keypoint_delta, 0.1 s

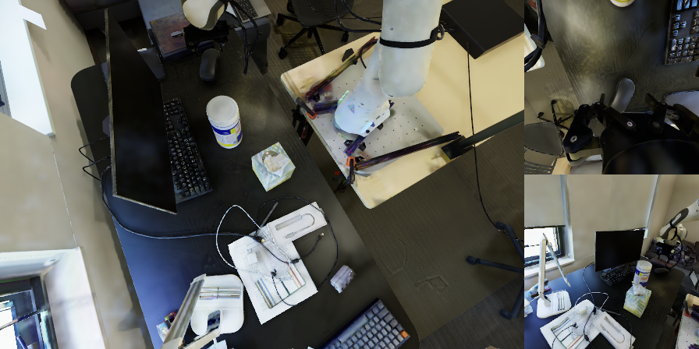R -189 712 703, 0 100 0, -97 0 -25, 88. Camera 873, 2 96 29, 100 -2 0

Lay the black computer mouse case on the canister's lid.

R478526538503501481497500516
